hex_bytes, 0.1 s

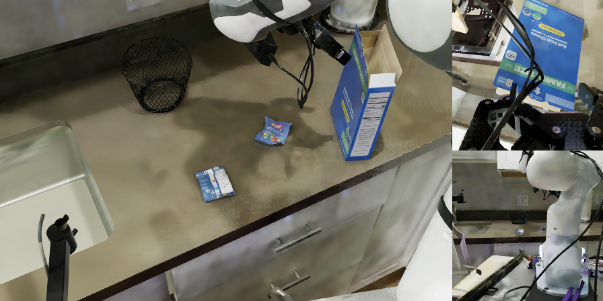R 220 579 790, 72 69 4, -28 24 93, 88. Camera 824, 0 74 67, 100 0 0

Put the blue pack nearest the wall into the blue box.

87E85B82E7B788D75F000
